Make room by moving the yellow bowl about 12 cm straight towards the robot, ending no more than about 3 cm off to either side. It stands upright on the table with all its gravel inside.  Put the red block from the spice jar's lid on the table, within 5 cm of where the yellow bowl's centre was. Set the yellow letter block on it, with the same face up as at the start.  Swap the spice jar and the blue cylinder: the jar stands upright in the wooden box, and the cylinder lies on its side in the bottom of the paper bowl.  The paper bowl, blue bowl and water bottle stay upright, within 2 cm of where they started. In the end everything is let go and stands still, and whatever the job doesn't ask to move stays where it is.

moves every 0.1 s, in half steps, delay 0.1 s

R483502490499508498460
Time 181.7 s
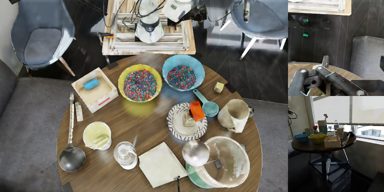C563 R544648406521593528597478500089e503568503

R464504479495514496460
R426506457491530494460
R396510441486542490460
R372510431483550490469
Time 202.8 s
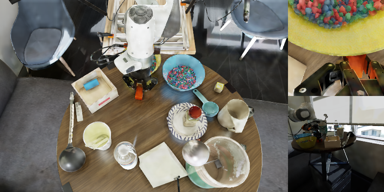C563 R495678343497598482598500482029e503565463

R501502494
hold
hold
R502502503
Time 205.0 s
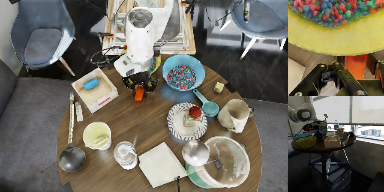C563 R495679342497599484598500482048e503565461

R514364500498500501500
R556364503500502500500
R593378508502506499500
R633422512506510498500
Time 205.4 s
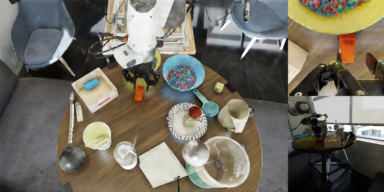C563 R497666342497599485598500482048e504564466

R654456515508512497500
R660478513509512499500
R658486510509514499500
R656488504509514499500
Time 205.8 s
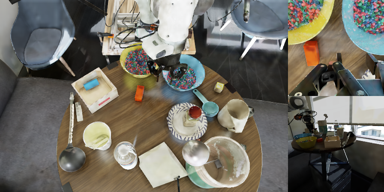C563 R522657345497599489597500477048e507564469

R655490499508514497500
R656490496509514496500
R657490495509514496500
R659492494509516496500
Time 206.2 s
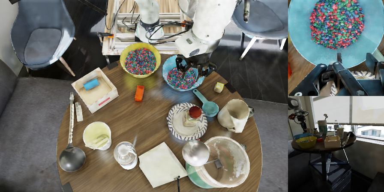C563 R547657348498600493596500472048e510565465

R659494494509516496500
R638506492510514498500
R617516489509512499500
R576526484504508499500
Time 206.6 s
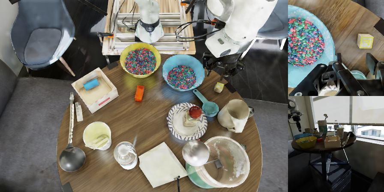C563 R570657351500600498594499466048e514566457

R545528481503506501500
R520522479
R510514479
R505504479495502503500
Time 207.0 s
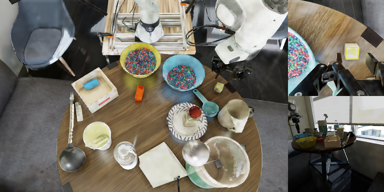C563 R578663351501600503593500463048e516568450

R505496479492502503500
R506492481492502503500
R506492481492500503500
R506492481494500502500
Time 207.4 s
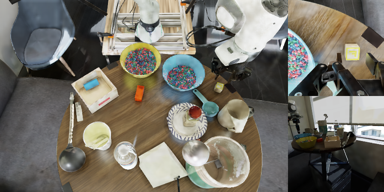C563 R578664351501600503593500463048e516569449

R505492482494500502500
R506494484
R504498488
R502500492
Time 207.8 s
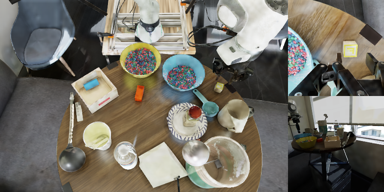C563 R578662349500600501593500463048e516569449

R499502496
hold
hold
hold
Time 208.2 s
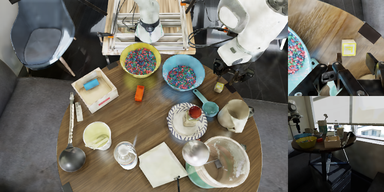C563 R579663349500600500593500463048e516569448

hold
hold
R497518502
R495538503500498500500
R496562505
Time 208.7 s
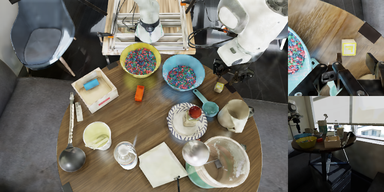C563 R579663348500600500593500463048e517569448

R495580506
R494576509
R494562509
R494542509
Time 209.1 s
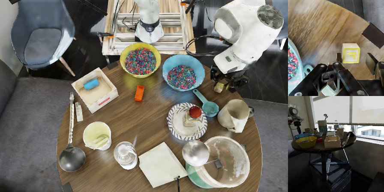C563 R579673348500600501593500464048e517570445

R493526507
R493514507
R493508507
R494504509
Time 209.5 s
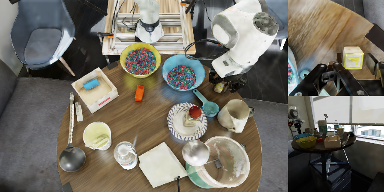C563 R579677348500600501593500464048e517571444

R494504509
R494502509
R495500506
R495496506
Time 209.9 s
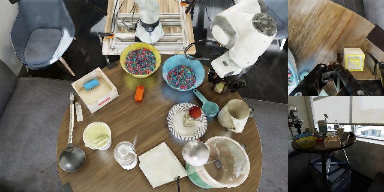C563 R578678348500600501593500464048e517571444

R495494503
R495494503
R497496502
hold
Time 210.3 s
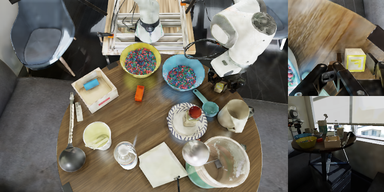C563 R578678349500600500593500463048e517571444

hold
hold
hold
hold
R502500499500500500460
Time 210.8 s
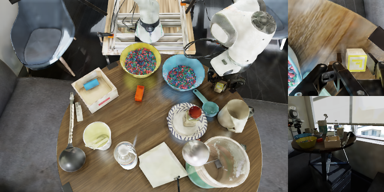C563 R578678349500600500593500463048e517571445

R502500499500500500460
R502500499500500500460
R502500499500500500466
R502500499500500500471
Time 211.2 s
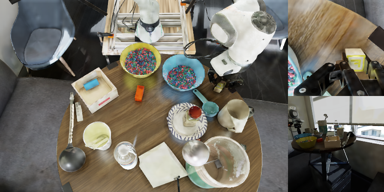C563 R578678349500600500593500463029e517571445

R502500499500500500471
R502500499500500500471
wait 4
R502478499
R502456499
R486410497
R471372501503496501490
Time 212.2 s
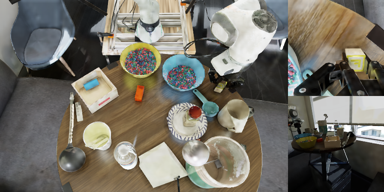C563 R578675348500600499593500463029e517570446

R432358501503494501490
R399362502503490498490
R365398502505486497490
R345430501508484497490
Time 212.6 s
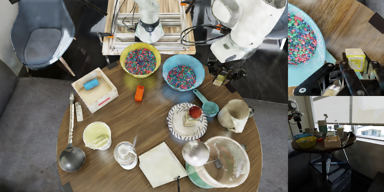C563 R568656346498600497593500464029e514567453

R336468502508482497490
R335496505508482497490
R338516508507482495490
R342526510507482495490
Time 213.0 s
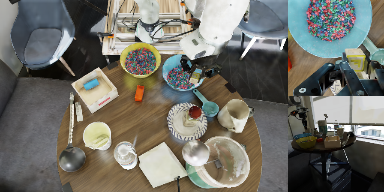C563 R542650343498600498595502469029e510566459

R345530508504482495490
R349534503503482493490
R351542499501480494490
R352548498500480493490
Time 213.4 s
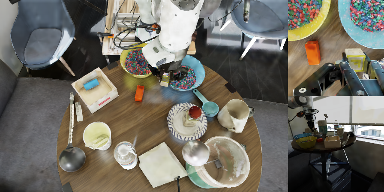C563 R516655342497600500597503475029e506565460

R378558497500482493490
R402568495501486494490
R449568494501488494490
R484564494501490494490
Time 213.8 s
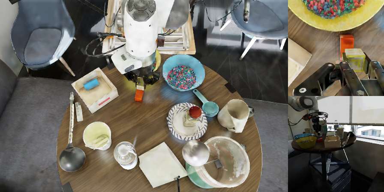C563 R495663342498600500598502480029e504565459

R504548495499492496490
R507534495499494496490
R508518497499494496490
R508508497499494496490
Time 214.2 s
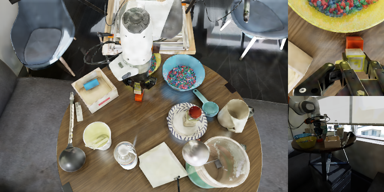C563 R494670342498600501598502481029e503566456

R507504495499494496490
R507504495499494496490
R508504497499494496490
R506504498499496496490
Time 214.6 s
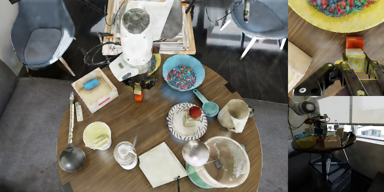C563 R494670342498600500598502482029e503566456

R503504498
R502504499
hold
hold
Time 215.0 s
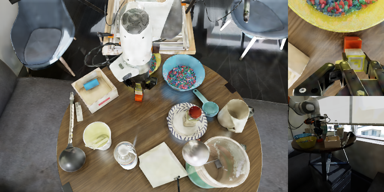C563 R495670342500600500599500484029e503566456

hold
hold
hold
R497502499500500500537
R498502501500500500537
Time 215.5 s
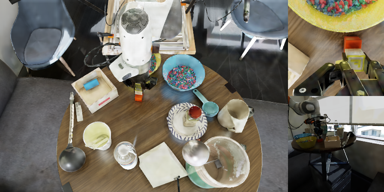C563 R495670342500600500599500484029e503566456

R500502500500500500537
R500498500500500500528
R502472499500500500519
R502448499500500500509
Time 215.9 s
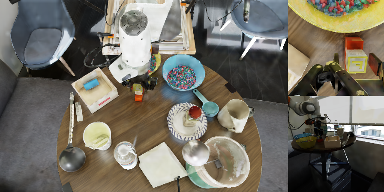C563 R494671342500600500599500484061e503566456

R519408492498498501500
R535372488
R576374469496496501500
R611392452491494501500
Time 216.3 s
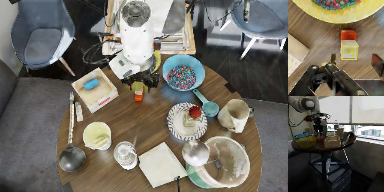C563 R497661339500600498599500486066e503566457

R637426441490496502500
R648452433492496503500
R646466426492496503500
R639472416491498504500
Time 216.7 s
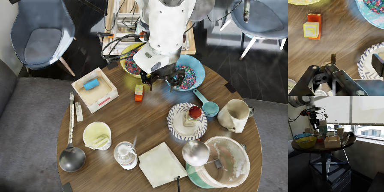C563 R518649331501600491600498492066e506566456

R620476417489498505500
R605476420489500505500
R576480435492502506500
R556482447495504506500
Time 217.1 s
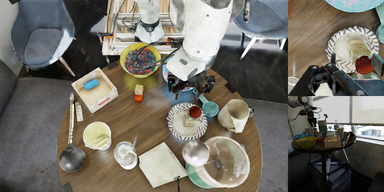C563 R537647321502599485600498496066e509569448

R533484460496504505500
R521486471496504505500
R509488482499506506500
R504488488499506506500
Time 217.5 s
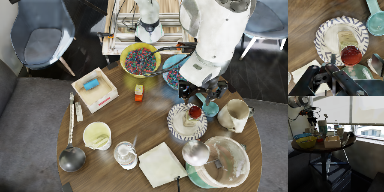C563 R544646316502599483600498497066e510570443

R502488492499506506500
R500490493499506506500
R501490494499506506500
R499490496501506504500
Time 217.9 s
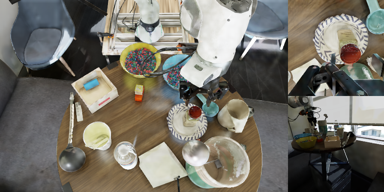C563 R544646315501598483600498497066e511571443

R501492497501504504500
R498496501
hold
R496500501
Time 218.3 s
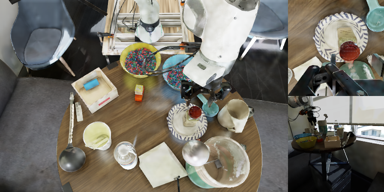C563 R544645315499598482600500495066e511571442

R496500501
hold
hold
hold
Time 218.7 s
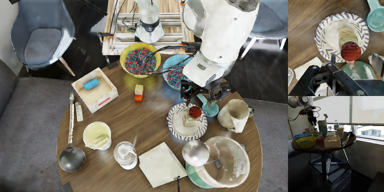C563 R544645315499598483600500495066e511571442

hold
R502518499
R501534497500496500500
R499560491
R498582487
R499588484
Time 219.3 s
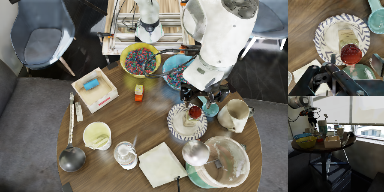C563 R544649314499599484600501495066e511572440

R500586486496496498500
R499566488496496498500
R500548493494496499500
R499530496494496499500
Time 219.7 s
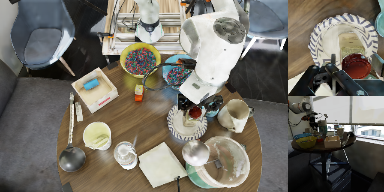C563 R544661312499599485600500496066e512574436

R499520498494496499500
R497512499
R497506499
R498504501
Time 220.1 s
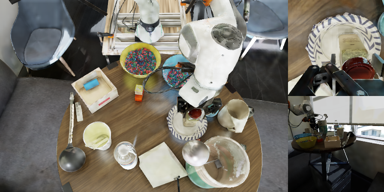C563 R544664311499599485600500496066e512575435

R498504501
R498504501
R498504501
R497504502
R496500505
